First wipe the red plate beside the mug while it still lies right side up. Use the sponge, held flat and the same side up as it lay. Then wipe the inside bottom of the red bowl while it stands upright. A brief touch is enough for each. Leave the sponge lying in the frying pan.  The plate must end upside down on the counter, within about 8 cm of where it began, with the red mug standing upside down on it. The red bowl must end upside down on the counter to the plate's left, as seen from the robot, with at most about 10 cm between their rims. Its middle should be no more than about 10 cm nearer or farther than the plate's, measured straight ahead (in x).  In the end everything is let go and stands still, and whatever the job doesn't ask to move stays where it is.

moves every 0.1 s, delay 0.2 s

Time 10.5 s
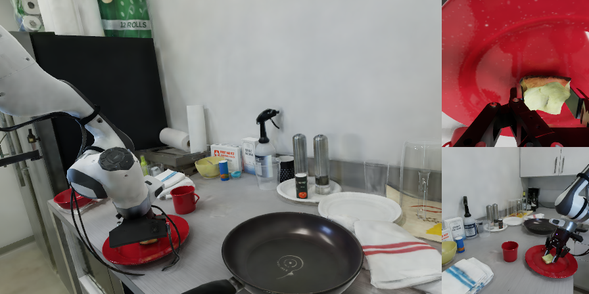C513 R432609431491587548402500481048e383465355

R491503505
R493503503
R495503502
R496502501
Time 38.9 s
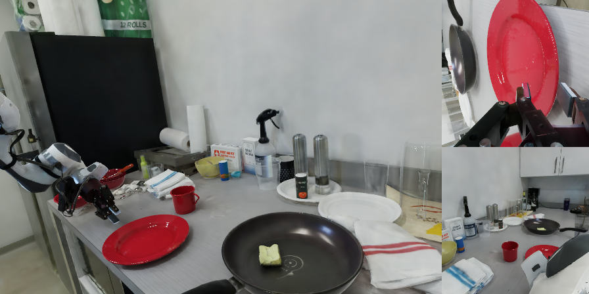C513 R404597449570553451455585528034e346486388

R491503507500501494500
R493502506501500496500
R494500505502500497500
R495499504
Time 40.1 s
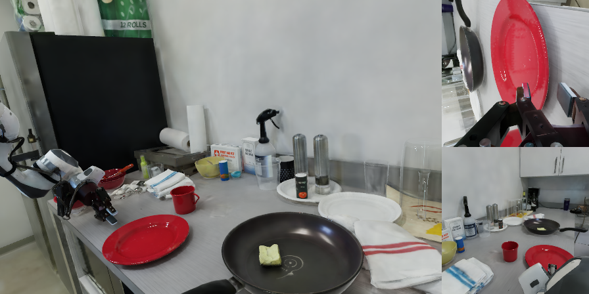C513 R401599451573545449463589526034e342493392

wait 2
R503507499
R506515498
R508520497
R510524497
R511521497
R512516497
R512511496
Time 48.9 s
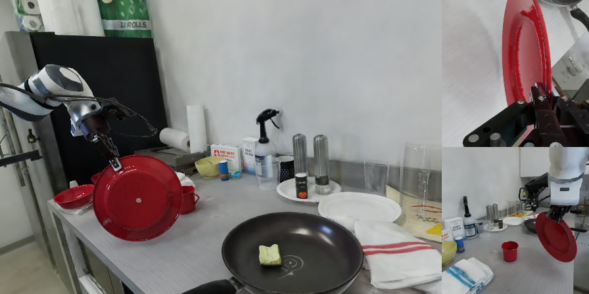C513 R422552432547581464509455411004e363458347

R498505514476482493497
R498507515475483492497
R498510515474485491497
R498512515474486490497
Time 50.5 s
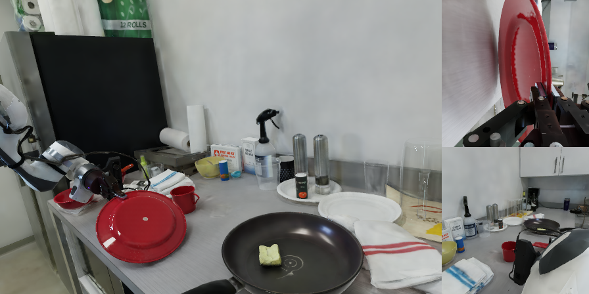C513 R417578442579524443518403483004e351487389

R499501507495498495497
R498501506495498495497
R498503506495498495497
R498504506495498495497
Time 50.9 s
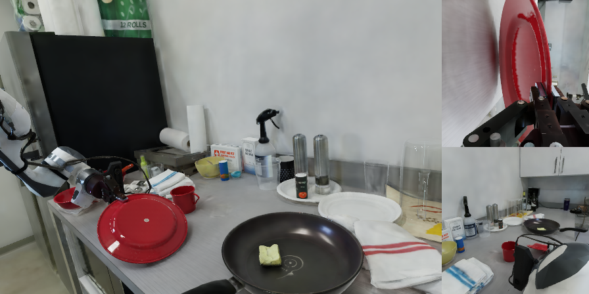C513 R417581442579520443516402487004e350491392

R498503506495498496497
R499501505496498496497
R499498505497498497497
R499496505497498497497
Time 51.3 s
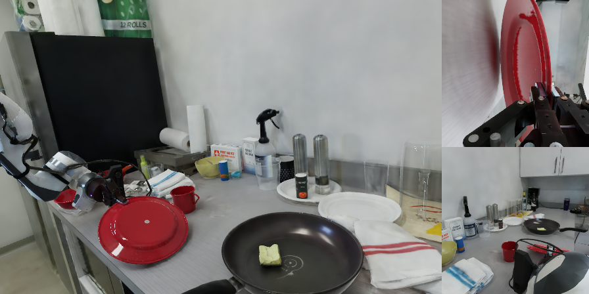C513 R416583443580518442514402489004e349494394

R499495505497498497497
R499494505498498497497
R499494504498498498497
R498494503498498498497
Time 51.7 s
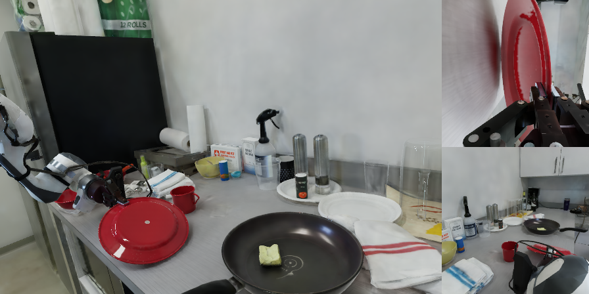C513 R417584443580517442513401490004e349495395

R499495501
R499496500
R500498499
hold
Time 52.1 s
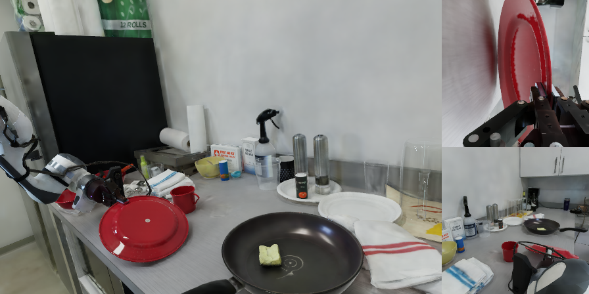C513 R416583444581514444511401491004e348495395

hold
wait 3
R501502499
R499505501502500503515
R497507502503500505515
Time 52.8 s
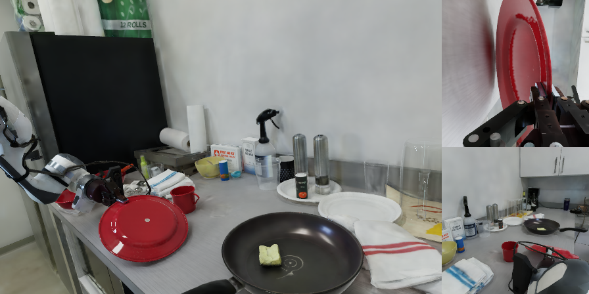C513 R416582444581514444511401492004e348495395

R495513503506500509524
R494519504508501512515
R493525504511501515517
R493527502512501517509
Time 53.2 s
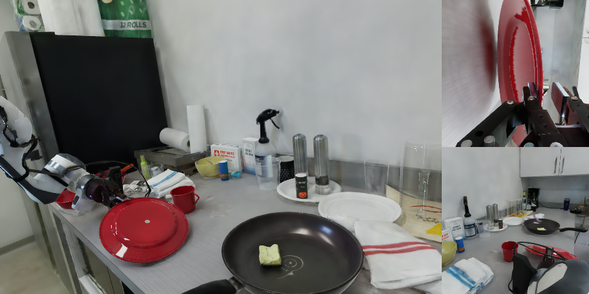C513 R416583445582515444512401491025e348495395

R494528500512501517516
R493528497512502517507
R493527495512502517512
R493527494512502516505
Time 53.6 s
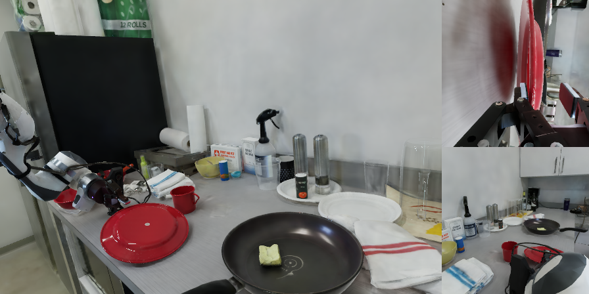C513 R415590447579528446524404484043e351494394

R493524493511501514507
R493522492510502513500
R492520492509502511500
R491518493509502510500
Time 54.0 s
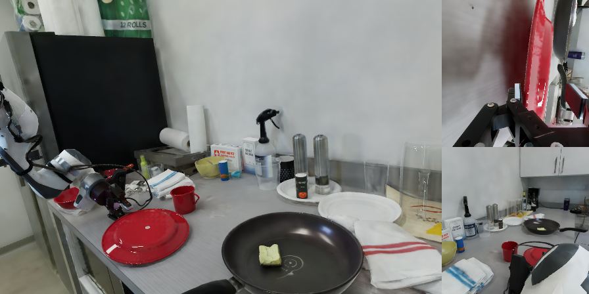C513 R416597448576541449534409478053e354491393

R491514493508502509500
R491512493507502508500
R491509493506503506500
R492507494506503505500
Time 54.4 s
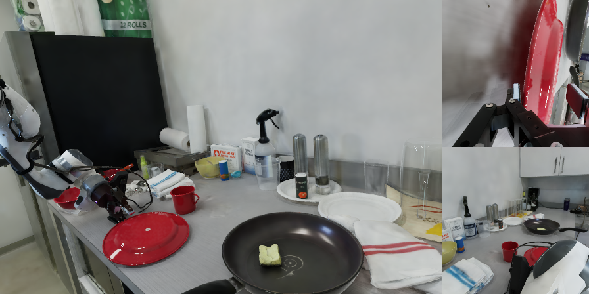C513 R416600447573547450540412475054e356490392

R487506497506503505500
R483506501506503505500
R479506504506503505500
R477505507506503504500
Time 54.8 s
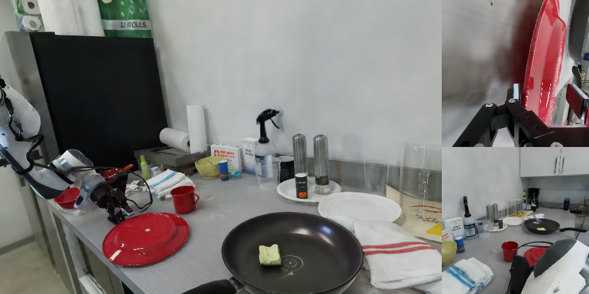C513 R415601447573548450541412475054e356490392

R474503511506503504500
R471502514505503503500
R470492515504503502500
R470484515503503502500
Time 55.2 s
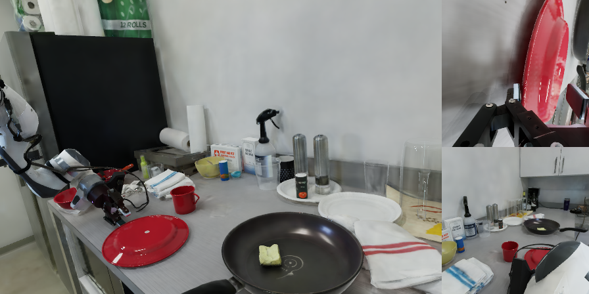C513 R411602449572550451542413474054e355490392

R473471512503504502500
R477460510503503503500
R483468505502503503500
R488480501502503504500
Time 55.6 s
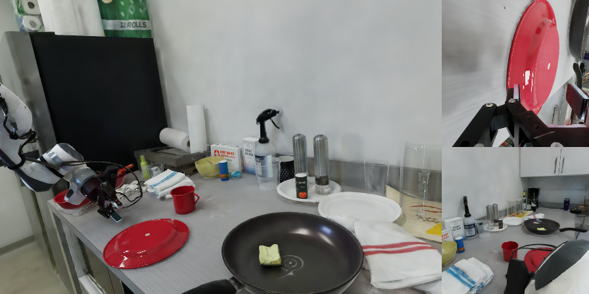C513 R405597453572550452542413473054e353490392

R491494497502503504500
R492503496502503504500
R492507496502502504500
R492507496502502504500
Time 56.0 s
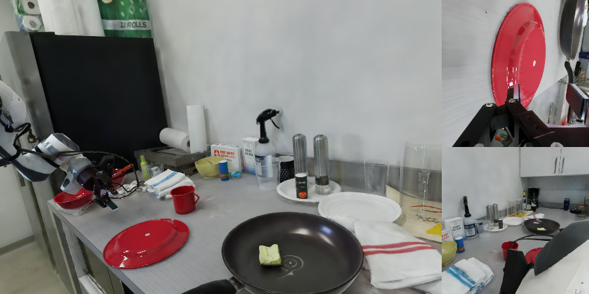C513 R403587456572550452541413472054e352487390

R494505497502502503500
R496504498502501503500
R498503500
hold
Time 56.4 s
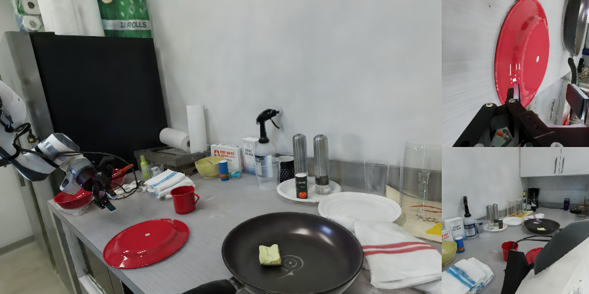C513 R401588455570551451542414471054e352487390

hold
hold
hold
hold
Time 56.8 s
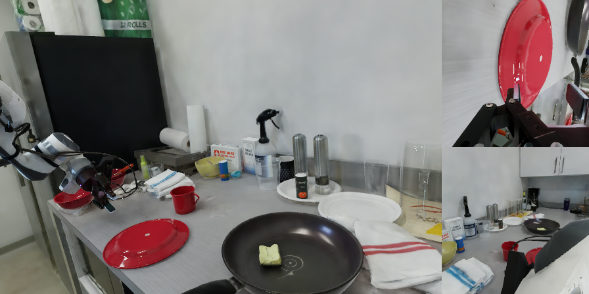C513 R400589455569553451543415470054e352487389

hold
hold
hold
hold
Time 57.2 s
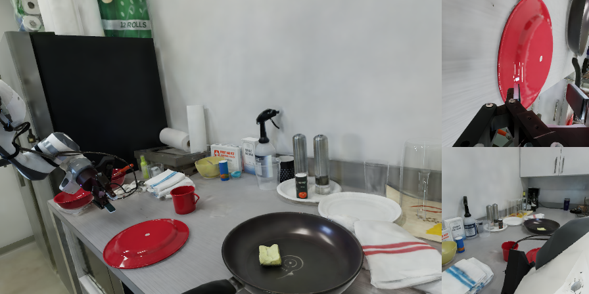C513 R401589455569554452544416469054e353486389

R507496502505503501492
R514492503510506504492
R523487503516510507495
R529482503520512509500
R532480502521514510500
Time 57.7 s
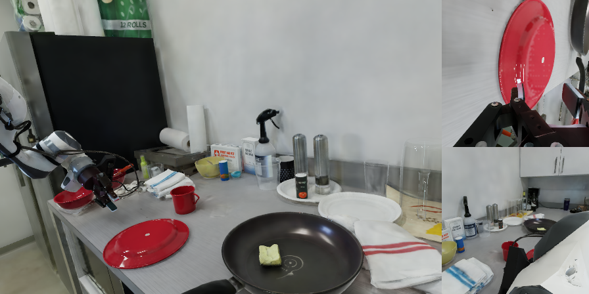C513 R402589455568556452544417466046e353485388

R532480501522514510500
R531484501521515510500
R529487502520515510500
R529491502519516510500
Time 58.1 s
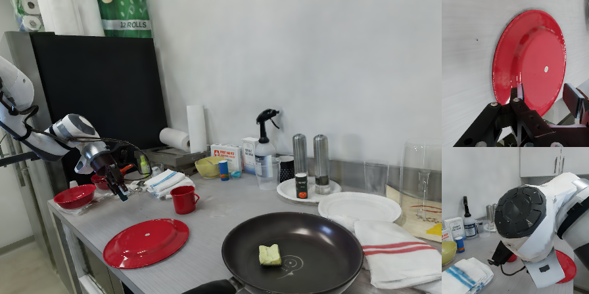C513 R412583458553574459546434441047e362478381

R530494503519516510500
R532498504518516511500
R533500504517517511500
R533501505516517512500
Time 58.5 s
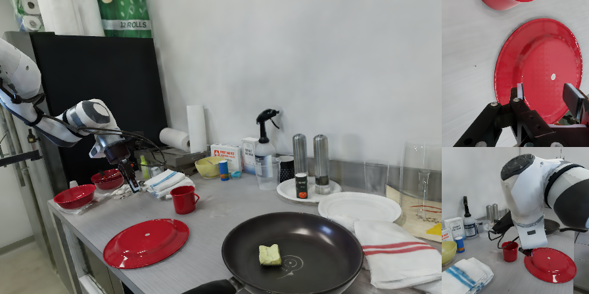C513 R422580459538587468540454421047e368473375

R534501506515517513500
R534501508514517513500
R536501510513516514500
R537500512512516514500
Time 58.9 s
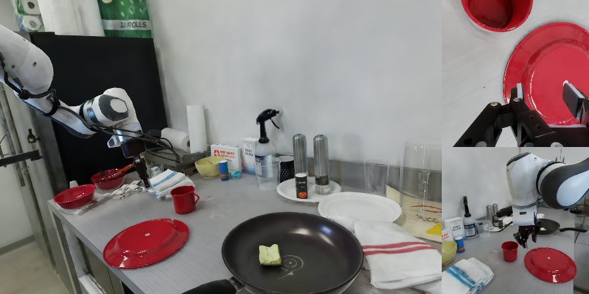C513 R430580460523595478529471409047e374472372

R538502514511516515500
R539505517510515516500
R539508518510515517500
R538512518508515518500
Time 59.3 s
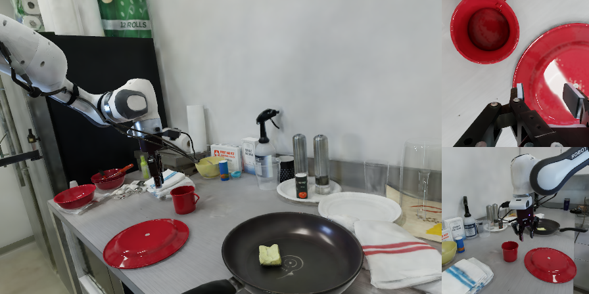C513 R442578460503600491510491401047e381473370

R536513517507515519500
R534516518506514520500
R533518518506514520500
R532521518505514521500
